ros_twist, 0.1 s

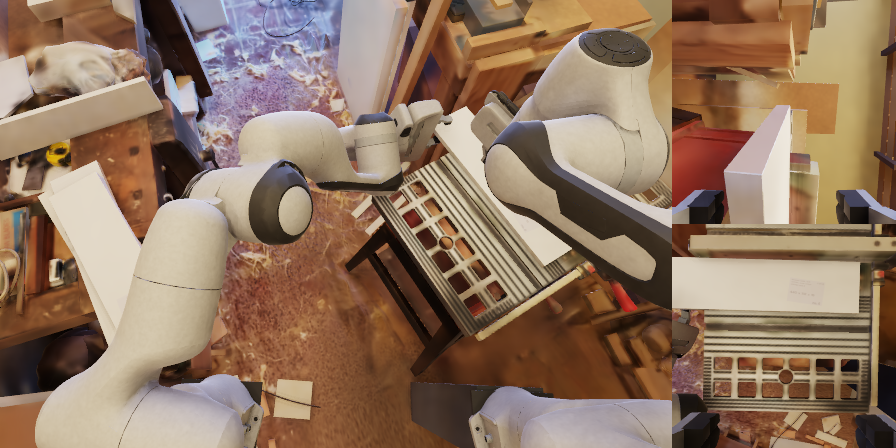R 400 -215 265, -1 -1 -100, -84 -55 1, 77. L 671 -184 19, 27 -95 -12, 7 -10 99, 63. Camera 72 62 852, 37 2 -93, 4 -100 0

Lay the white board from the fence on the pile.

right_twist: {linear: {x: 0.000, y: 0.000, z: 0.000}, angular: {x: 0.00, y: 0.00, z: 0.00}}
right_gripper: {position: 0.078}
left_twist: {linear: {x: 0.000, y: 0.000, z: 0.000}, angular: {x: 0.00, y: 0.00, z: 0.00}}
left_gripper: {position: 0.065}
